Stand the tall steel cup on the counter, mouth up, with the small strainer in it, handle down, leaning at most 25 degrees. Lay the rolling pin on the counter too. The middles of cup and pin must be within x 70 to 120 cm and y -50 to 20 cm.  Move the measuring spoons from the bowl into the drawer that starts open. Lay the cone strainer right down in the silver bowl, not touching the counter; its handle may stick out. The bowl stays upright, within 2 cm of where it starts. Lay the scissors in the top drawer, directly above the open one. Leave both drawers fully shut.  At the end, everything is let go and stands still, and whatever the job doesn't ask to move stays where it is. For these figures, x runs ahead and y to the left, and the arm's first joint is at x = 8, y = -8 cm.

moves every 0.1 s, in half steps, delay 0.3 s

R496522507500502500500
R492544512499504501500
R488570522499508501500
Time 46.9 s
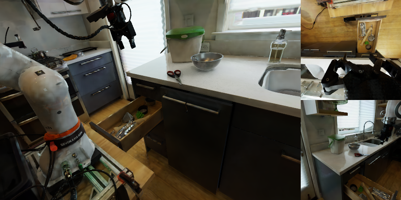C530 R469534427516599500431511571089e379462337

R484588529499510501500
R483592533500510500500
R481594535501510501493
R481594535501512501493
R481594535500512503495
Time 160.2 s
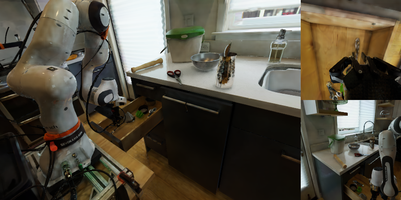C530 R418661451489599503421489560034e429493424

R499534507
R499532507
R499530507
R499528507
R499526507
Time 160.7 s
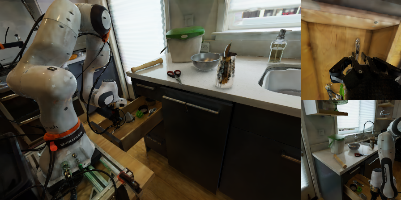C530 R418664451489599503421489560034e430496426

R499524507501500499494
R499524507501500499494
R500522506
R499520504
R499516504
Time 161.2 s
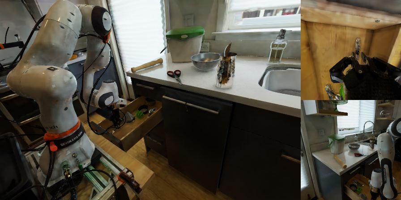C530 R418665451489599504421489560028e430498427

R500508503
hold
hold
R500494500
R500494500
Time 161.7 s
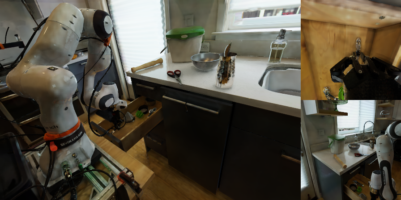C530 R417668452490599504421490560028e430500428

R500494500500500500495
R500494500500500500495
R500494500500500500492
R499494499
R499494499500500500491
R499494499
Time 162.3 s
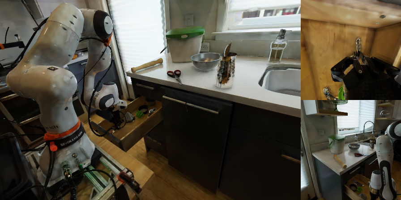C530 R418668452490599504421490560023e430500428

R499496499
R500496497
R500496497
R498496496
R498496496
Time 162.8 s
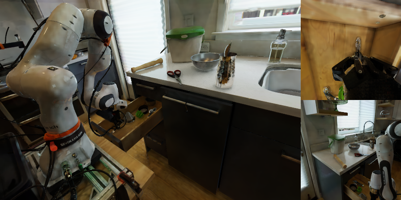C530 R418667452490599504421490560015e430500428

R498498496
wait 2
R499500501499500501486
R499500501499500501486
R499500501499500501486
hold
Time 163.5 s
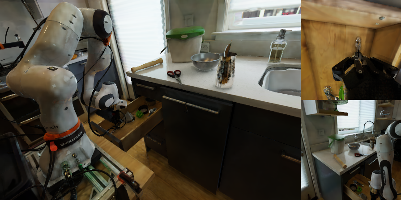C530 R418667451490599504421490560014e430500428

hold
hold
hold
hold
hold
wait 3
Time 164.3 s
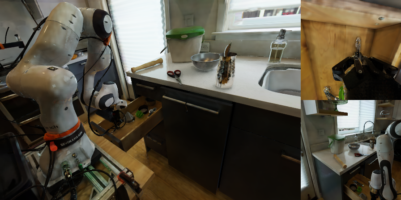C530 R417667451490599503421490560014e430499428

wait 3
R500478500
R499454499
R500424497
R500398492501500501490
R504374487504500504490
R508358483507498507490
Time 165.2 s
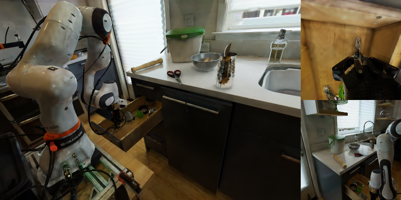C530 R418664452489599503421490561014e430495425

R518350478504496504490
R530348473501494499490
R546342471495488487490
R551338474491484481490
R556332475488480475490
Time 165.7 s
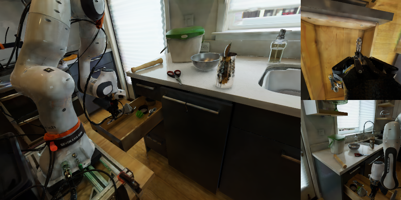C530 R419643453485599505423485562014e427478410

R557328480486482471490
R559328481486484468490
R560332482486484468490
R565336486486484468490
R566340493486484468490
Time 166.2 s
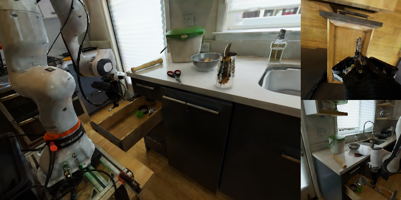C530 R429615451498600495416501554014e413460385

R572346499485484469490
R578352501485484469490
R589362507483482468490
R599370511482480467490
R614382513479478467490
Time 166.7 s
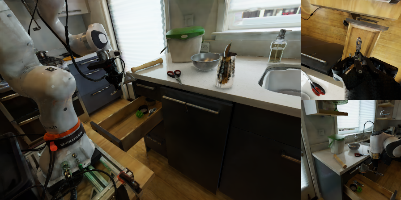C530 R441585448518597484413523545014e402455364

R624390517478476468490
R632404522476474470490
R638412525476474470490
R627434528478476474490
R614454530479478478490
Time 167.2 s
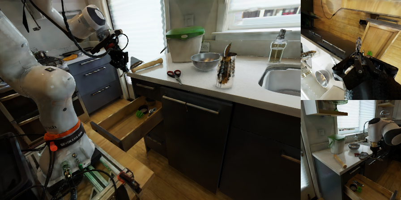C530 R462562447541588476418547532014e399455359

R603470533480480481490
R578484531483482486490
R576488533484484488490
R583488534484482488490
R595484533483482486490
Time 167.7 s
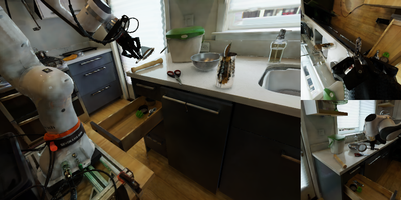C530 R482550447557577472425563519014e401455362

R580492531485484489490
R585496532485484489490
R589498534484482488490
R600498536484482488490
R583504534486484492490
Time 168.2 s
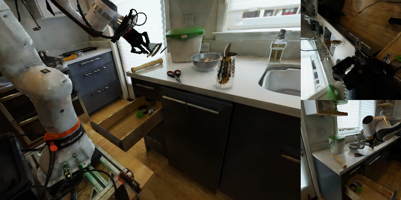C530 R496545448566568470431572510014e405455367

R586508537487482493490
R592510539487480491490
R602510543485480489490
R585516541490482493490
R588518544490480493490
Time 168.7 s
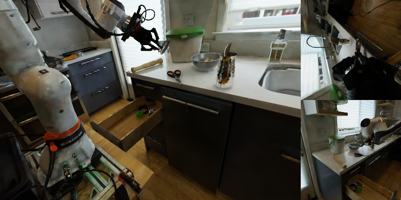C530 R510541449575558468439579501014e410456372

R594518546488480492490
R602516546487478491490
R585520544490480493490
R589524545490480493490
R592522545488480492490
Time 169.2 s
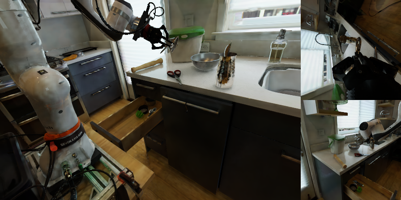C530 R526538450582548468447584491014e416457377

R602520546487478491490
R585524544490482493490
R588528544490482493490
R592526545490480493490
R601524547490478490490
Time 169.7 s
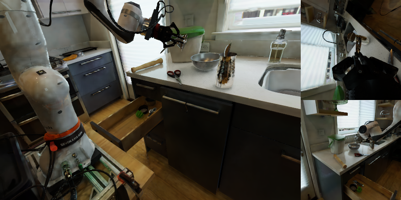C530 R541536451588538470456588482014e422460382

R585528544491482495490
R588536544491482495490
R592540548490482493490
R602542549490480490490
R587544545491482495490
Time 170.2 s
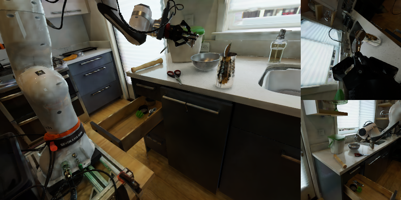C530 R556534453592528472465590474014e429464387

R578564545493484499490
R568576547496486502490
R561580549497486503490
R557580547497486503490
R550574544499488504490
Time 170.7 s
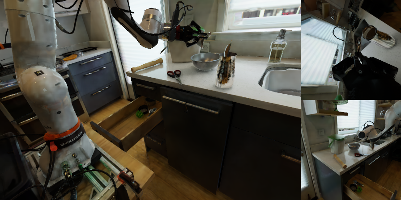C530 R570536455595520475473591468014e437469392

R541570541499488504490
R533564538499488507490
R527562539499488507490
R524560536499488507490
R521558533499488507490
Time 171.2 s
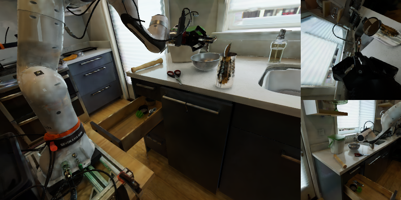C530 R577542457595518476475591467014e442474396

R521560533499488507490
R520558532499488507490
R515554531499490507490
R514550529499490507490
R509546528499490507490
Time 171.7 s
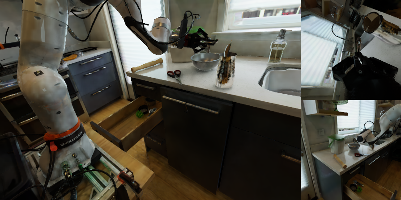C530 R579545458595518476475591467014e445476398

R508544527499490507490
R507544525499490507490
R507544525499490507490
R506538522499490507490
R506526517499492504490
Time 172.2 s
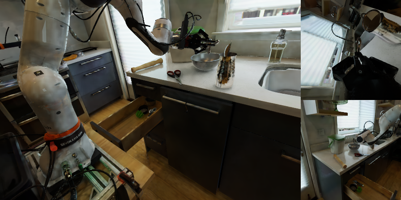C530 R580546459595518477474591467014e446478399

R505512510
R502502504
R500496500
R499494499
R497496497
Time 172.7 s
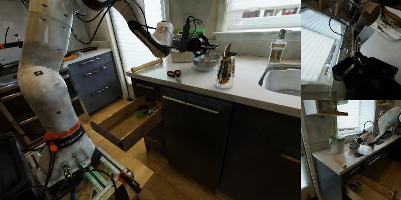C530 R581552462596521481473590465014e447480400

R497498497
R496498496
R496498496
R496498496
R496498496
R496498496
R496498496
R496498496
R496500496
R494500497
R496500499
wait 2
